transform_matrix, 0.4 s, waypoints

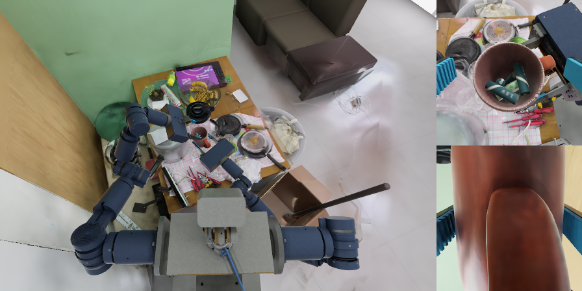R 497 74 329, 75 67 -1, -67 74 -6, 74. L 494 92 414, 19 -68 -71, -96 -28 1, 91. Camera -85 18 1288, 49 -3 -87, -2 -100 2
right matrix: 0.033 -0.666 0.745 0.497 -0.051 0.743 0.667 0.074 -0.998 -0.060 -0.009 0.329; gripper: 0.074
left matrix: 0.203 -0.960 0.194 0.494 -0.678 -0.281 -0.680 0.092 0.707 0.006 -0.707 0.414; gripper: 0.091

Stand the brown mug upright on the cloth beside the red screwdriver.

right matrix: -0.020 -0.655 0.755 0.496 0.001 0.755 0.656 0.079 -1.000 0.014 -0.015 0.339; gripper: 0.033
left matrix: 0.203 -0.960 0.195 0.494 -0.677 -0.281 -0.680 0.091 0.707 0.007 -0.707 0.414; gripper: 0.092
